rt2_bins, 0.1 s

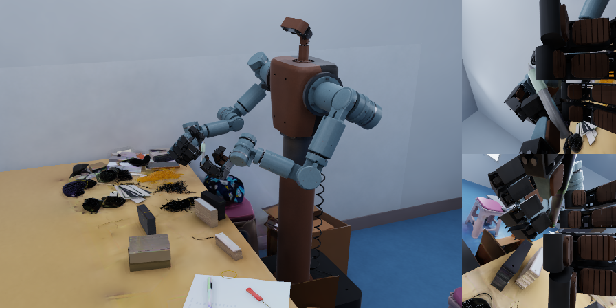R 439 12 239, -62 64 -45, -72 -69 2, 12, tips -66 -79 100, -72 -107 109, -46 -107 101, -14 -81 60, 5 -92 53. L 438 22 211, 74 -48 47, -24 -84 -49, 19, tips -72 84 99, -71 111 106, -48 121 105, -12 83 62, 8 91 52. Camera 937 1743 893, -32 -88 -34, -94 34 0

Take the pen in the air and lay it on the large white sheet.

0 128 128 128 128 128 128 237 128 128 128 128 128 128 128 128 128 128 128 128 128 128 128 128 128 128 128 128 128 232 128 129 127 128 128 128 129 125 126 128 128 128 128 128 128
